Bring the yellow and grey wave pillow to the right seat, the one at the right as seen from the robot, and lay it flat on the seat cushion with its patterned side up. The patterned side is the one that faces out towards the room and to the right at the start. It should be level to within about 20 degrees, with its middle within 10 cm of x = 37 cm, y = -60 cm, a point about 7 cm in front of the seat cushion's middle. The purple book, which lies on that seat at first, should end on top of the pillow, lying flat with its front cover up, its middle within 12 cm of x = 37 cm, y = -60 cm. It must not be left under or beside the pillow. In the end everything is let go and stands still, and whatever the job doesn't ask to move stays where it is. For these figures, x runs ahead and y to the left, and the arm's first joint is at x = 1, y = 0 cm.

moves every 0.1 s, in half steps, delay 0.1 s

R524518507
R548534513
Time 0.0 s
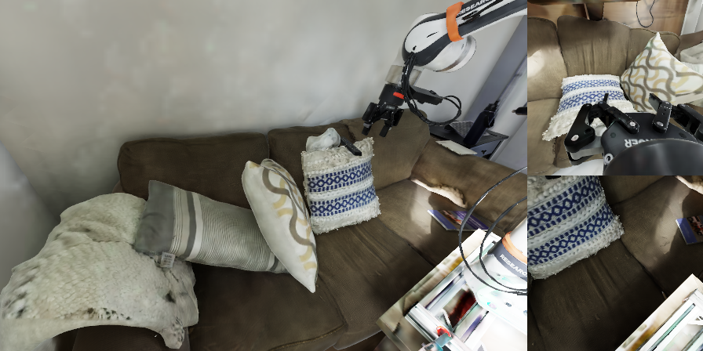C534 R597576422482598492409480464088e658471326

R545532514
R558540519503500502500
R565546523
R576552524
R564544520503498504500
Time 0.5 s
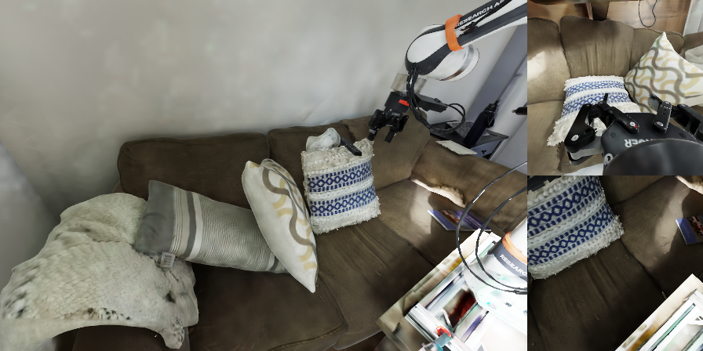C534 R607583425481598492409480465088e659471328

R564546520
R565548523
R569554525
R556544522504500505500
R558548523
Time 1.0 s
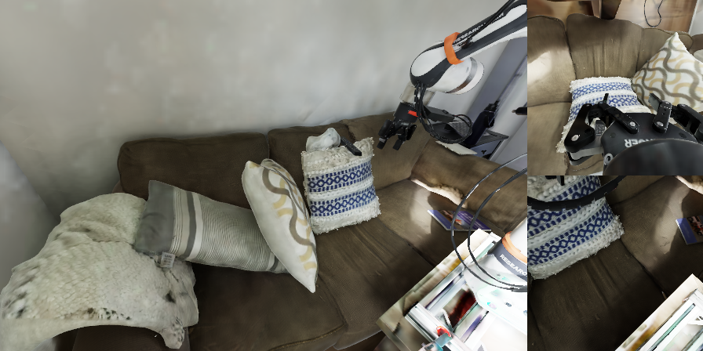C534 R620592428481598492409479464088e659471332

R562550524
R570554526
R559546522
R560548524
R560550527
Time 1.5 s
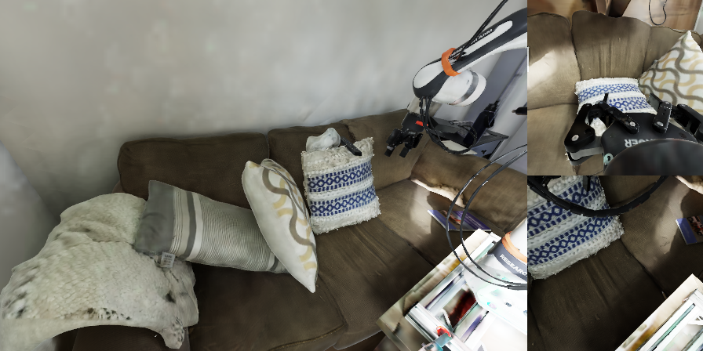C534 R631601431480598493409479464088e658472337

R568556529503498504500
R559546526
R562548528
R564550534
R570554539
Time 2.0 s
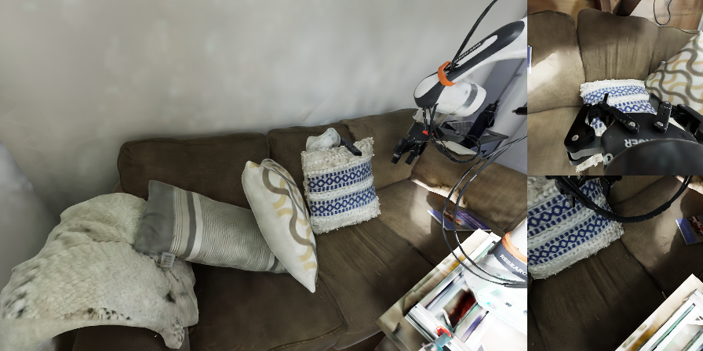C534 R642610434479597493409478464088e656474345

R559546538
R562550540
R564552541
R572556543
R562548540
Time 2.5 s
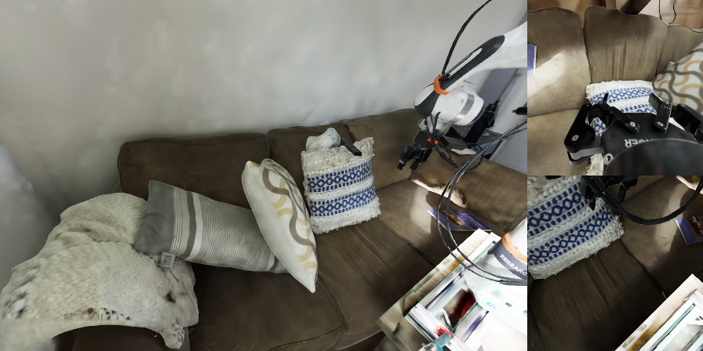C534 R653620437478597493410477464088e655477354

R564550541
R566554542
R571558545
R562550540
R564552541502500497500
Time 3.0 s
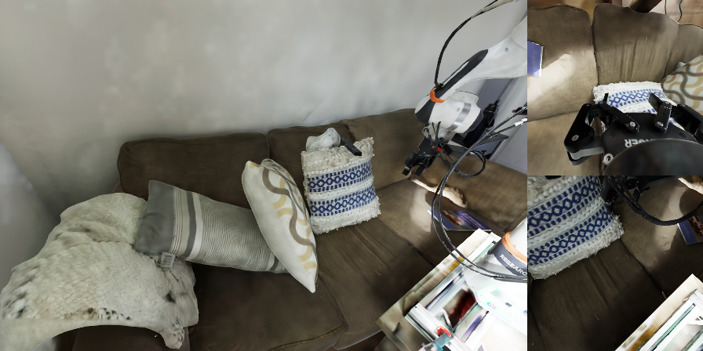C534 R664628441478597493409477464088e654482364

R565556544
R569560548
R559552542
R562554544501500498500
R564556545
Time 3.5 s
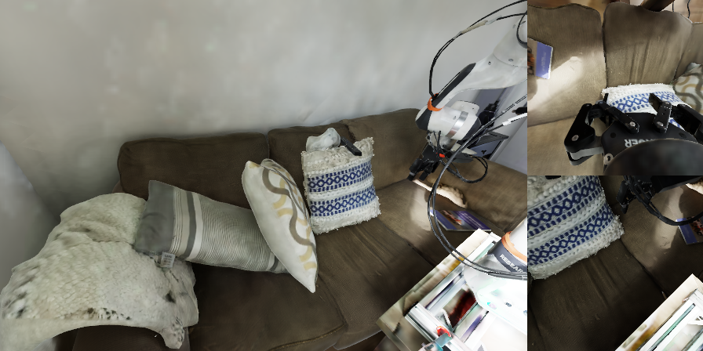C534 R677638445481598492409479465088e656489375

R568560550501500498500
R555552545
R560556545501500498500
R560558548502500497500
R566562551
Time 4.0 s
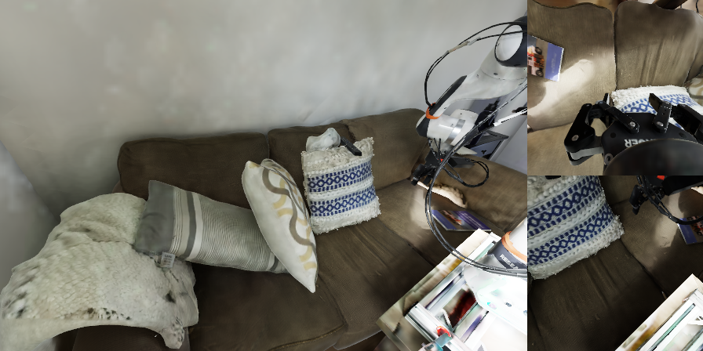C534 R688647450484598491408481465088e659498384

R555552545
R559556547502500497500
R564558550503502495500
R568560554503502495500
R558552549
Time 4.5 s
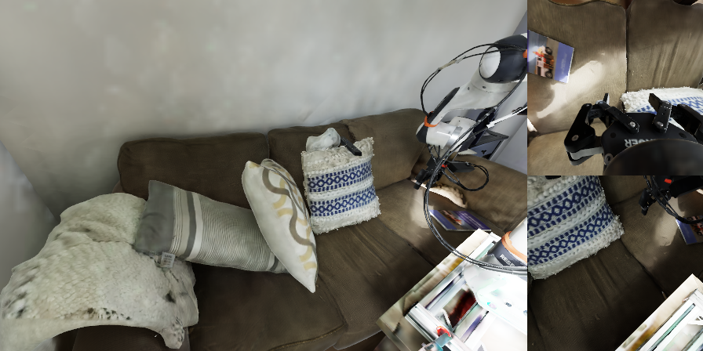C534 R699656455487599491407484466088e662507392

R564554550504502493500
R567556552505502491500
R572560556506502490500
R562552549505502491500
R566554551506502490500
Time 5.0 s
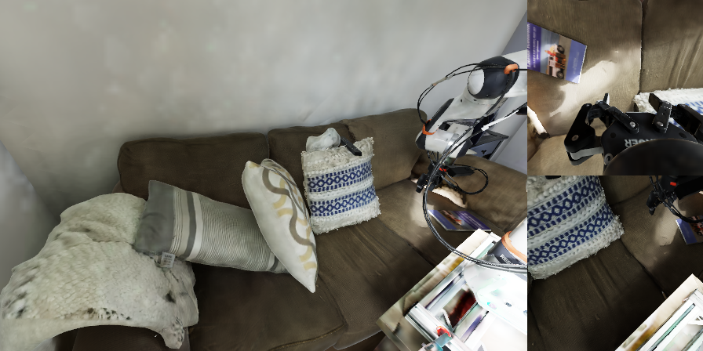C534 R708665460491599492406489467088e665517397

R571556554509504489500
R578560558510506487500
R567550549510506490500
R567554552512508491500
R568556554516510493500
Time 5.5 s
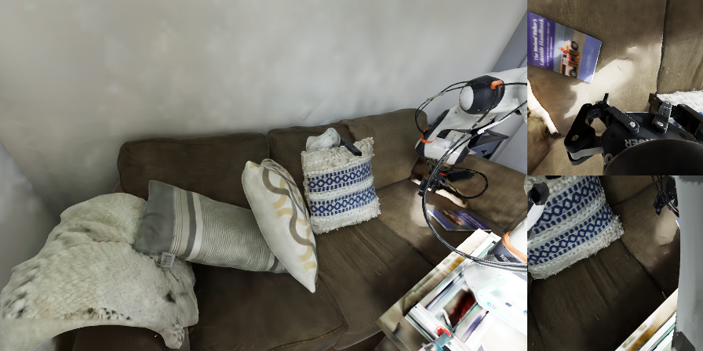C534 R721674466498600496405497468088e670529401

R571558561520510493500
R562550553518510496500
R565554552523510499500
R566556553526510503500
R573560557530510503500
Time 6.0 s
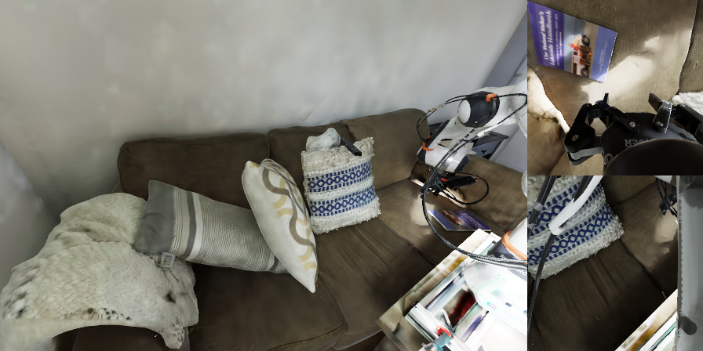C534 R731683472502600505404503474088e677540402

R564550550526506503500
R568552547528506507500
R566552546529506510500
R566552546531508510500
R566548542529508510500
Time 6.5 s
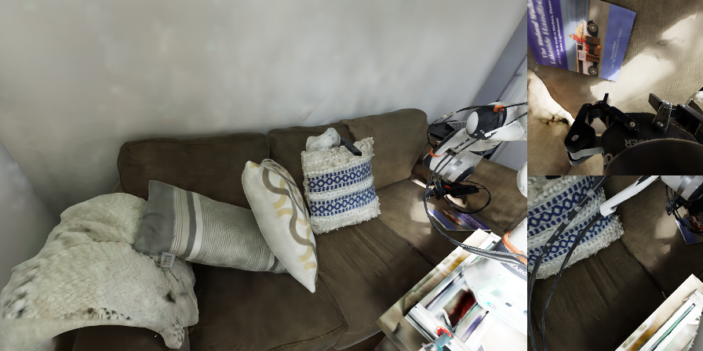C534 R741692476499598517402502478088e687550400

R553536537524506507500
R543530533520504505500
R534524533520504502500
R531522531520502502500
R528520527517502503500
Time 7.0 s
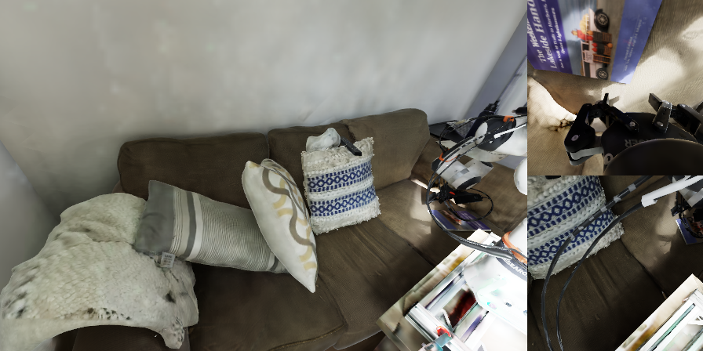C534 R749699479495596528402500482088e696560395

R528518523515502502500
R529514521513502501500
R528512520513502501500
R526512519513502501500
R521510519513502501500
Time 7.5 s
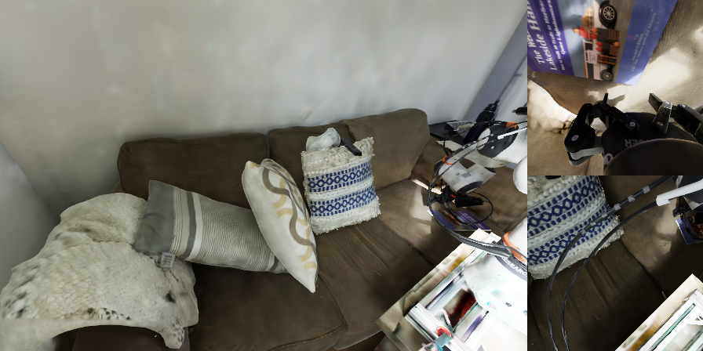C534 R751701480494594532401499483088e699565393

R518506517511502501500
R514502515509502500500
R512500516507500499500
R510498515507500499500
R510498515505500498500
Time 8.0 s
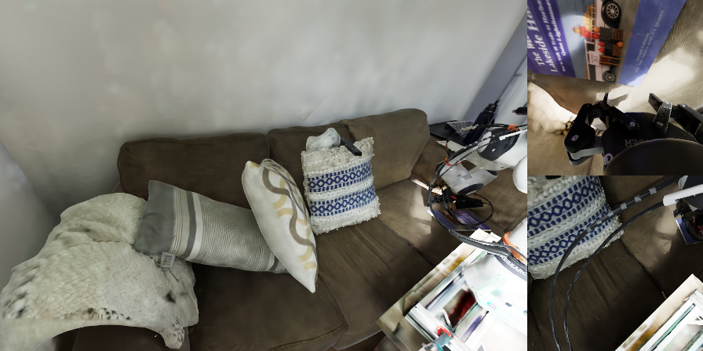C534 R753703480493594535401499484088e700567392

R508500509
R508500507
R503502502
hold
hold
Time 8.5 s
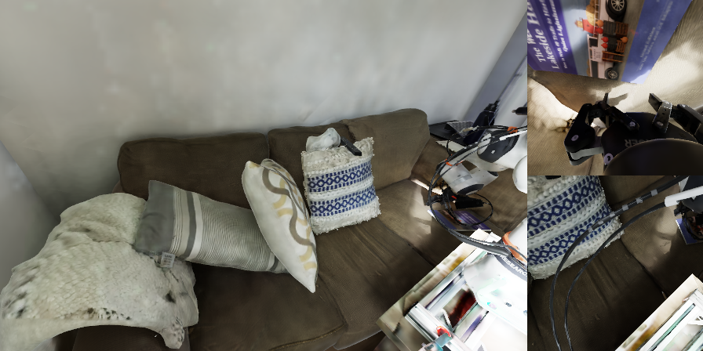C534 R754702482494593537401500484088e700569391

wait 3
R501504503500508500500
R503510504500516500500
R503510504500516500500
R502514505498520499500
R501516510498524499500
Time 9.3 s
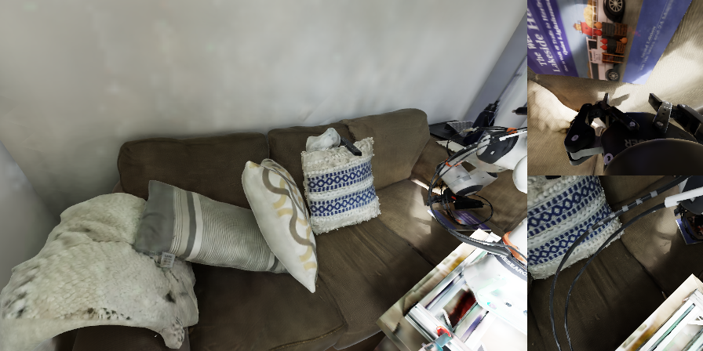C534 R755703482496592538401500490088e700570391

R501514510498522499500
R501516507498516499500
R502518505498512499500
R503516502497508498500
R505516503497506498500
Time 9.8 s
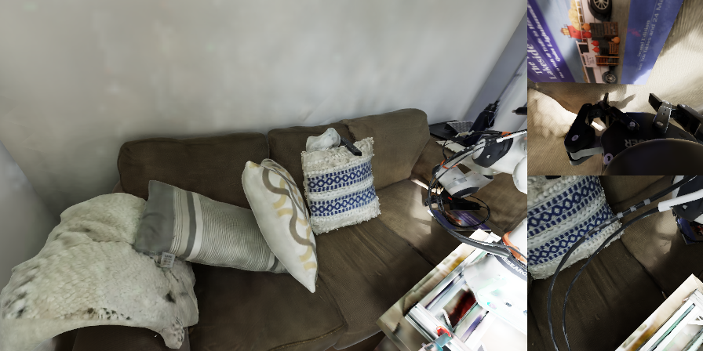C534 R755706483498592539400499498088e698574391

R503518502497506498500
R501514503
R501518503
R499518502
R499516502
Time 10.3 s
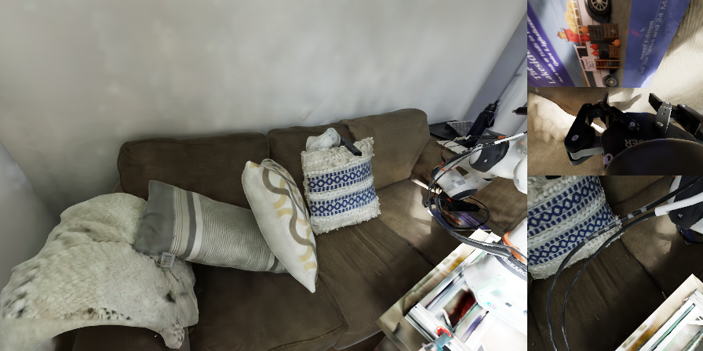C534 R755709483500592539400500500088e697578390

R499518502
R498518503
R498516503
R496518503
R495520502
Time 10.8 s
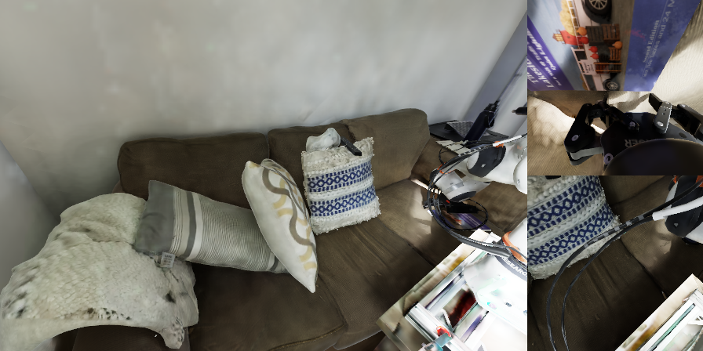C534 R756711483501592539400500501088e697581389

R495516502
R500500500500500500500
hold
hold
hold
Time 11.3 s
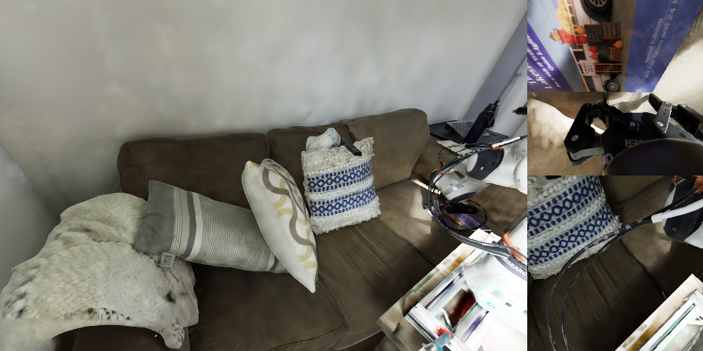C534 R756712484500592540400500501088e697583389

hold
R497502496
R498502495
R498502495
R498502495
R499500497
R501498498
R500498491
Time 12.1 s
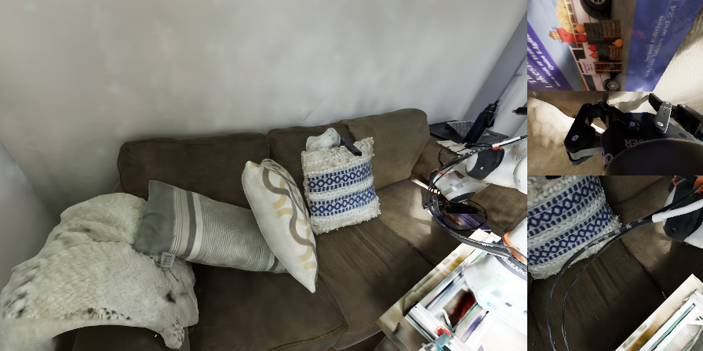C534 R756711484501591540400501501088e697583389

R499500486499498502500
R501500478499496502500
R503502467496494503500
R504504456496492503500
R505504450495492502500
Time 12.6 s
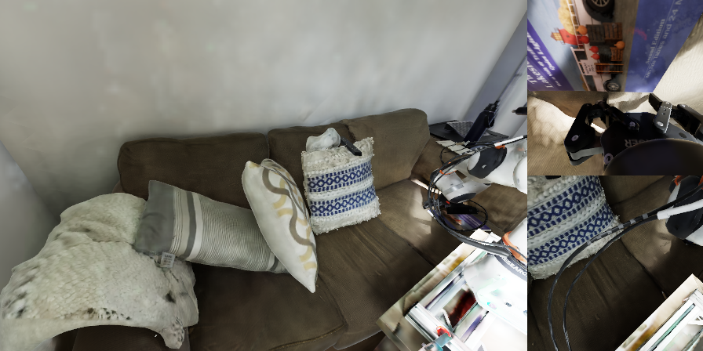C534 R756711483500591541400501499088e698581388

R505506443492490502500
R504508436490490501500
R503508433490490501500
R506510425487490502500
R510510421487490502500
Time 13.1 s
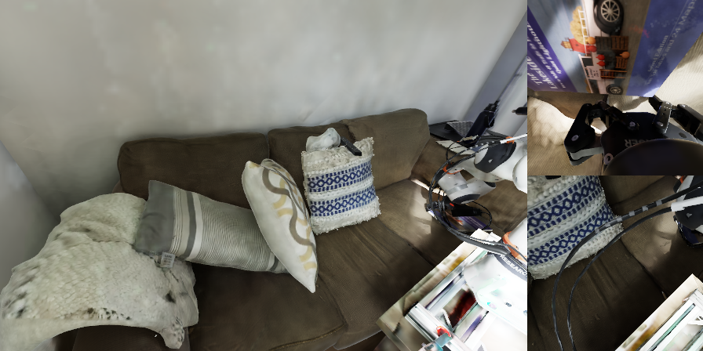C534 R756711479498592540400501493088e701577388

R510510416487490502500
R510510414487490502500
R510510414486490501500
R509510411486490501500
R508510408486490501500
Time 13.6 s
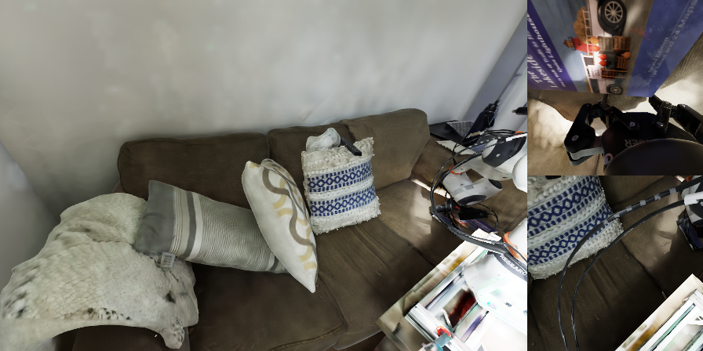C534 R758711471496593537401502484088e704572388

R508510404483490502500
R509510402483490502500
R510510397483488502500
R510510393483486502500
R511512387481484501500
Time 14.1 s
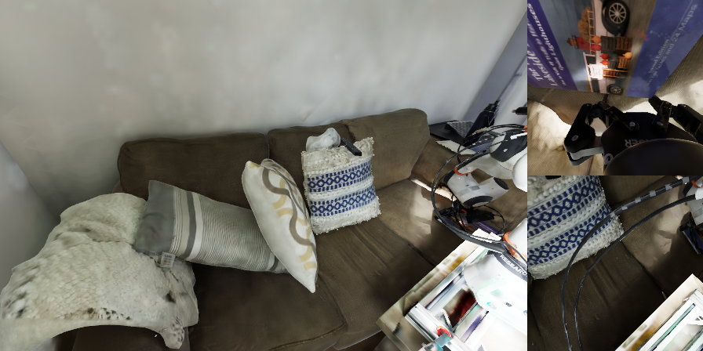C534 R758711463494594532403502476088e707567387

R511512382481484501500
R510512380481482501500
R511512375481482501500
R510512372484482500500
R509512370486480501500
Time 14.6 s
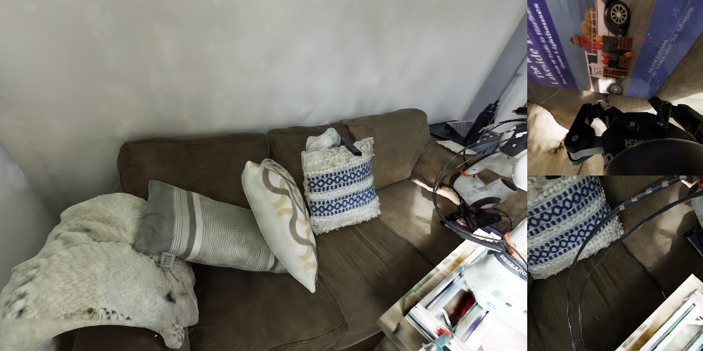C534 R759710453492596527406502465088e710562386

R510512372487480502500
R500500500500500500500
R500500500500500500500
R499502511
R501502510
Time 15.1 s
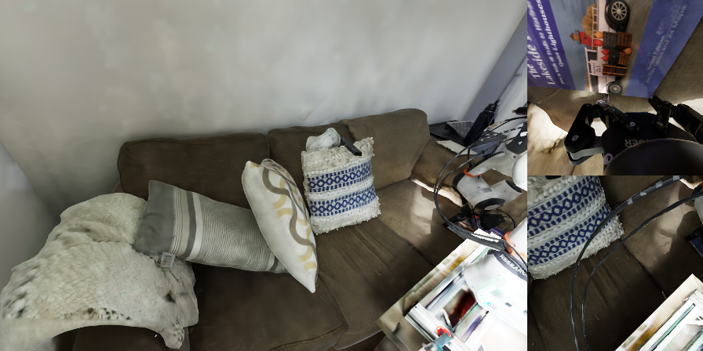C534 R758710452491596528408502461088e712560385

R507502504
R509502500
R509502500
R514504508498506499500
R515504513496506500500
R523504515495504502500
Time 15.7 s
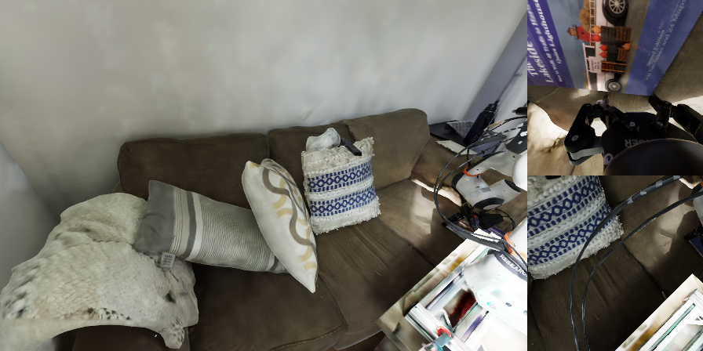C534 R758710452491596528407502462088e711560385

R526504515492502502500
R528504507492498502500
R531504499494496499500
R531504490496494500500
R530504483496494500500
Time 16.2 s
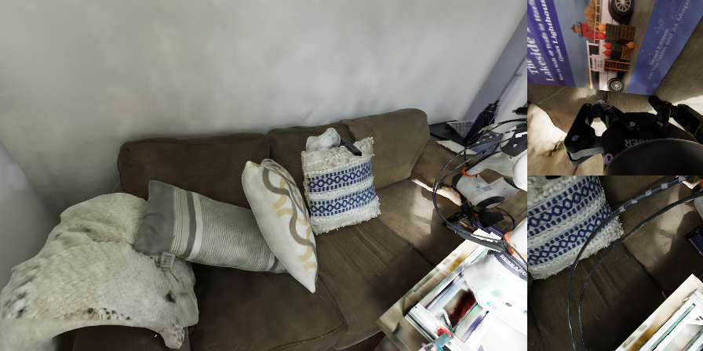C534 R761710453491597524408501462088e710562386

R529502477496494500500
R526502474496492500500
R524502470496492500500
R522500469497490501500
R520500465497490501500
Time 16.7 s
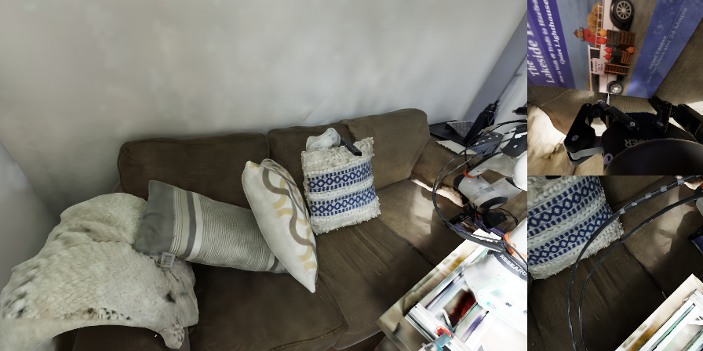C534 R763710451491597522408501460088e710562385

R517498461499490502500
R517498457499490502500
R517498450499490502500
R518498444497490501500
R517498436496488503500
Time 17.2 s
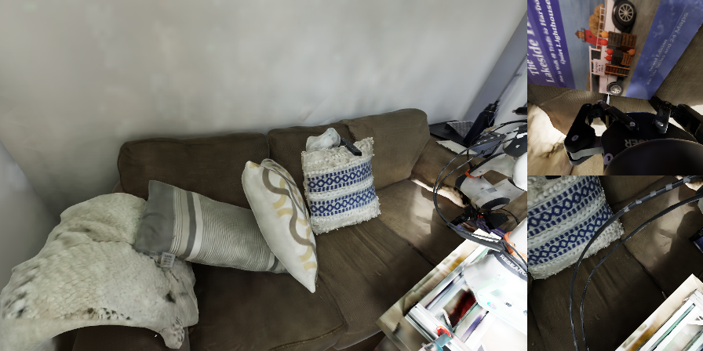C534 R763710449490597523410501456088e712562384

R516498435495488502500
R514500434495490502500
R512500438495492502500
R509500439496492503500
R509500439496494503500
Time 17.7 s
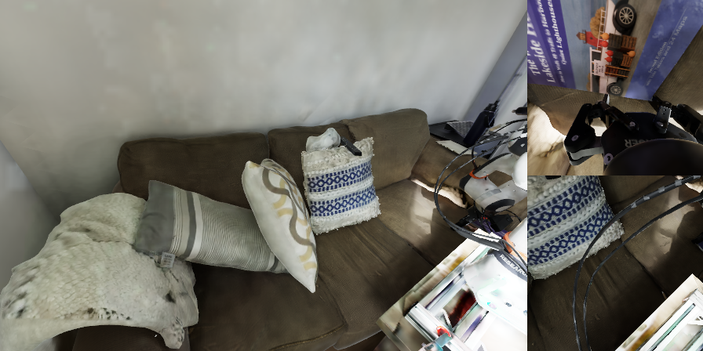C534 R765710445490597522412502452088e713560383

R508500440496494503500
R505500446496496503500
R504502452
R504502456
R503502458
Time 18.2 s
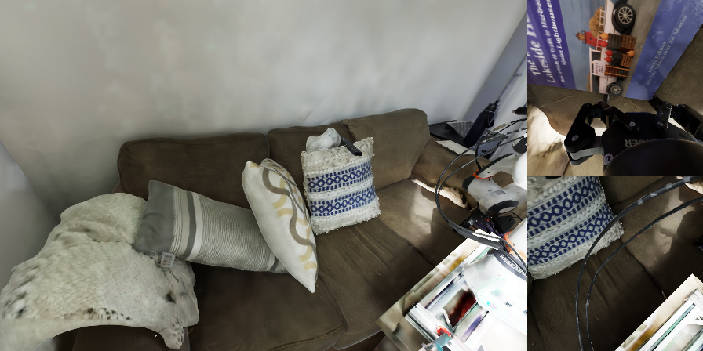C534 R765710443489597522413501451088e715559382

R504502461
R504502461
R504500461
R504500461
R498500476
R492500491495500502500
R487500507495502502500
R481500521
R479500537
R479500550
R492502551499498502500
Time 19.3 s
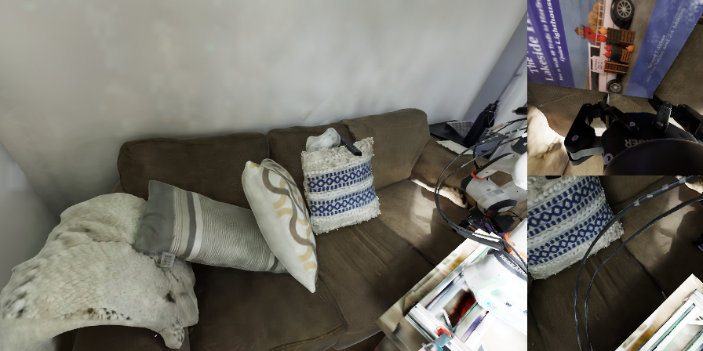C534 R763709446489597521413501451088e713560383

R514504540499494502500
R534506526498490503500
R546506517498488503500
R544506504498492503500
R534506496498494503500
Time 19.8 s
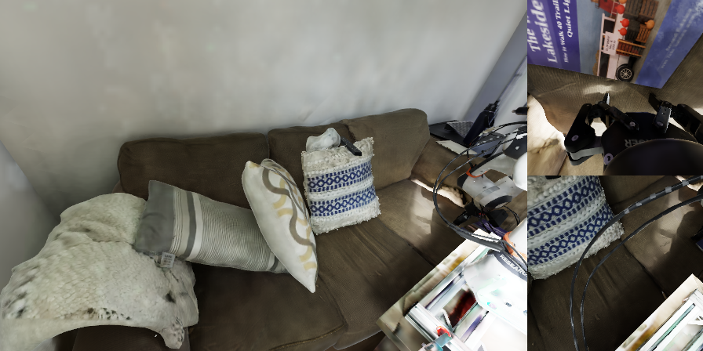C534 R766709451489597520416501446088e712563384

R526506487
R520506481
R516502479
R515500477
R514498476501494503500
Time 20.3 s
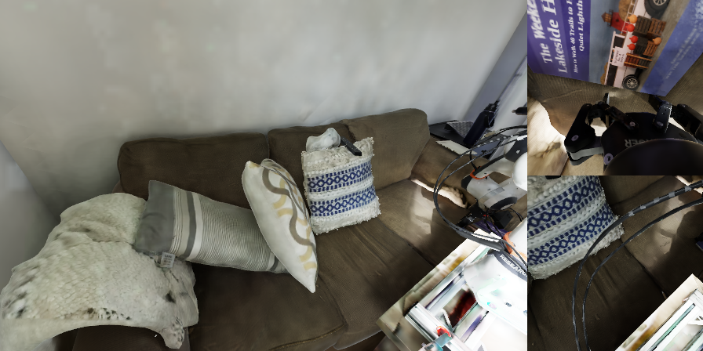C534 R769710449489597519416501446088e713565382

R516498472501494503500
R515498469501494503500
R516498468
R515498465
R514498462
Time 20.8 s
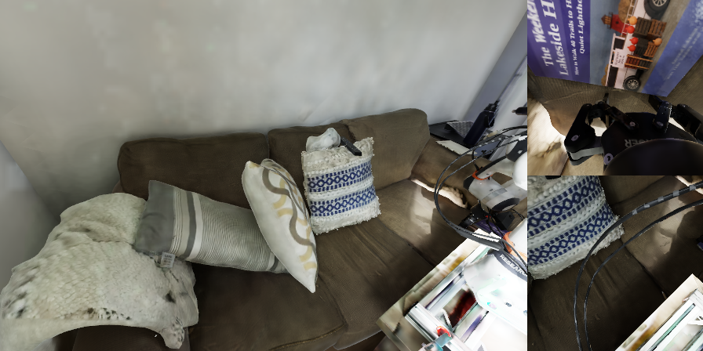C534 R771710447488597520416501445088e714565382

R513498464
R512498466
R512498466
R511498467
R510498466
R510498466
R509498468
R509498468
R501496489
R491496511
R477480528495498502500
R465466547494500499500
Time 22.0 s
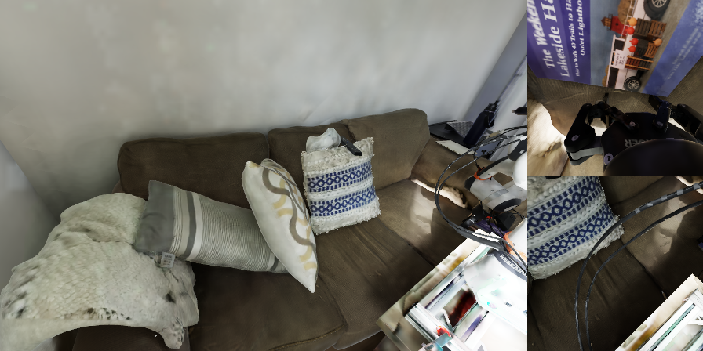C534 R771710447488597520417502444088e713564382

R439456551490504497500
R424446542487506495500
R415442525485508494500
R435450505487508495500
R434452486489508496500
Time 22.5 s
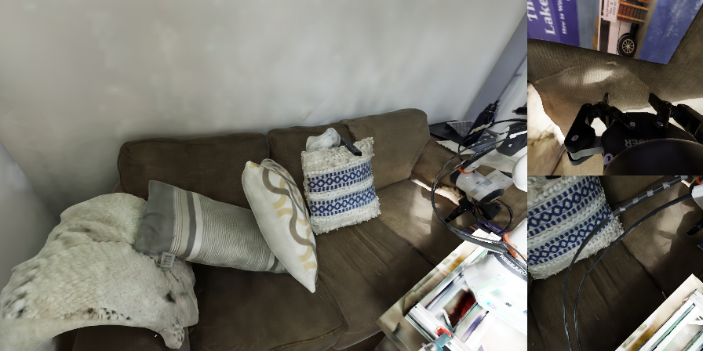C534 R758705458491598516416502446088e706559389

R432452473489510496500
R422450467489510496500
R434454470490510497500
R427452470490510497500
R423450466490510497500
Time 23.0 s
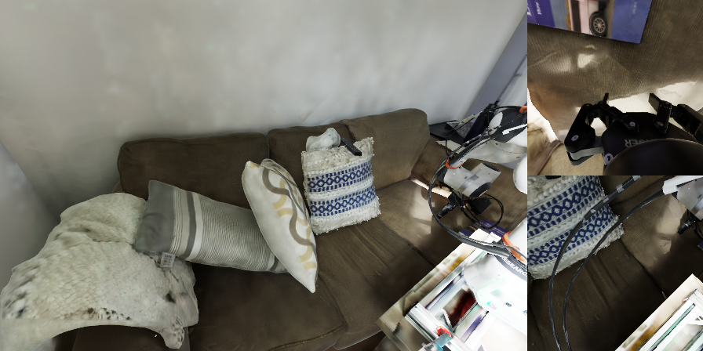C534 R745701457495599512415502448088e699549394

R415446464490510497500
R434452467492510498500
R430448465492510498500
R429446462492510498500
R421444460492510498500
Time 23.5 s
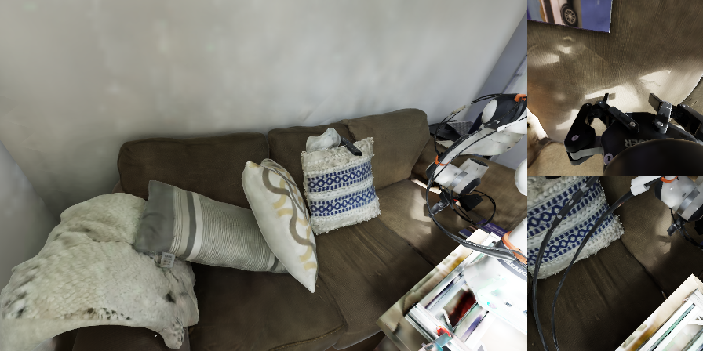C534 R731696454497600508414501449088e690540397

R437450465495508497500
R435446465495508497500
R432444462493508496500
R424440460492510498500
R439446466494508499500
